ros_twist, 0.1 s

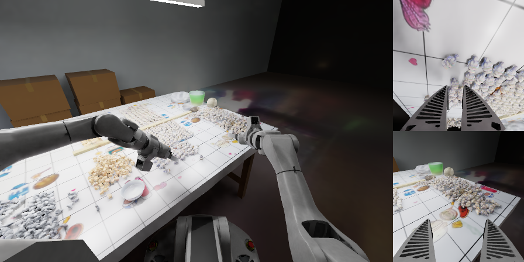R 506 -220 93, 88 2 -47, 1 -100 -2, 119. L 373 141 38, 54 -35 -77, 54 84 0, 33. Base. Camera -240 25 558, 86 0 -51, 0 -100 0

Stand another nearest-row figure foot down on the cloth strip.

right_twist: {linear: {x: 0.000, y: 0.000, z: 0.000}, angular: {x: 0.00, y: 0.00, z: 0.00}}
right_gripper: {position: 0.119}
left_twist: {linear: {x: 0.023, y: -0.016, z: -0.036}, angular: {x: 0.00, y: 0.00, z: 0.00}}
left_gripper: {position: 0.032}
cmd_vel: {linear: {x: 0.000, y: 0.000}, angular: {z: 0.00}}
